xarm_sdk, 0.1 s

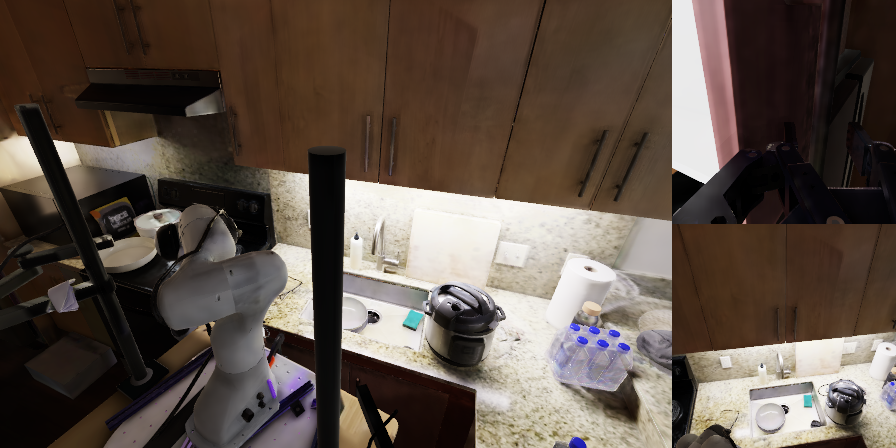R 240 471 73, 44 22 -87, -87 -13 -48, 42. Camera -332 -444 1182, 77 43 -48, 49 -87 0
arm.set_servo_cartesian([239.6, 470.9, 73.1, -151.1, 7.7, -77.0])
arm.set_gripper_position(402)

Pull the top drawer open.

arm.set_servo_cartesian([230.8, 469.0, 92.4, -151.5, 7.4, -77.0])
arm.set_gripper_position(406)
